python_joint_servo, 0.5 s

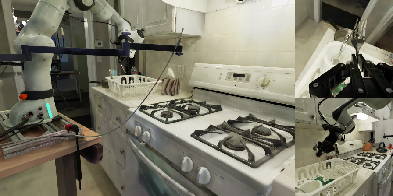R joints 4 29 1 -94 62 119 52, 698 234 252, 11 80 -59, 97 4 23, 7. Camera -278 -930 323, 73 64 -25, 66 -75 1
arm.servo_j([0.069, 0.499, 0.023, -1.644, 1.080, 2.078, 0.906])
arm.gripper.move(0.007)

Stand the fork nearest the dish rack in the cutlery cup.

arm.servo_j([0.161, 0.582, 0.083, -1.601, 1.194, 2.181, 1.183])
arm.gripper.move(0.000)
